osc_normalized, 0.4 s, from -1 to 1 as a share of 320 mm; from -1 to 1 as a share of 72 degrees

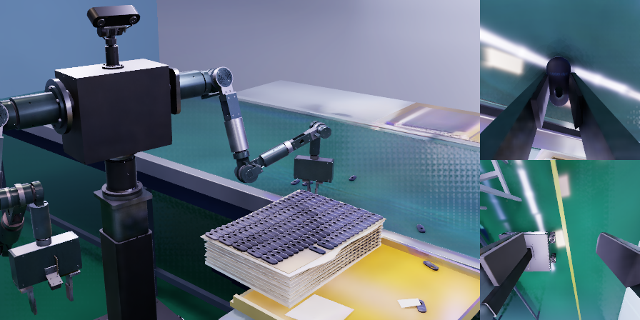R 481 -424 140, 2 0 -100, -1 -100 0, 80. L 240 730 17, 0 0 -100, 84 54 0, 20. Base. Camera 1656 -807 919, -73 60 -34, 63 77 0

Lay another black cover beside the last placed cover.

[0.001, 0.001, 0.000, 0.000, 0.000, 0.000, -1.00, 0.362, -0.055, 0.410, -0.019, -0.005, -0.367, 1.00, 0.000, 0.000, 0.000]
